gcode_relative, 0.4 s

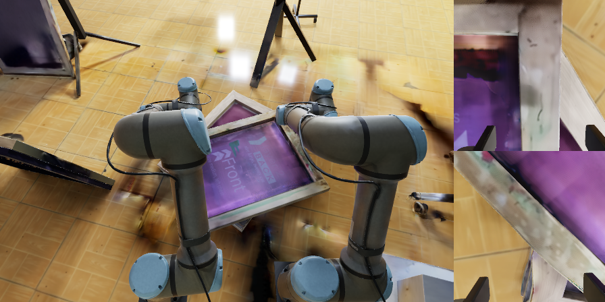R 651 -342 162, -3 1 -100, 35 94 0, 87. L 675 175 148, -1 0 -100, 94 35 -1, 87. Camera -110 -8 1224, 53 3 -85, 2 -100 -2

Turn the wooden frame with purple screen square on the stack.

T1 G91 G1 X-47.4 Y19.8 Z0.7 A0.6 B0.0 C24.7 S87.6
T2 G91 G1 X0.0 Y0.0 Z0.0 A0.0 B0.0 C0.0 S87.6
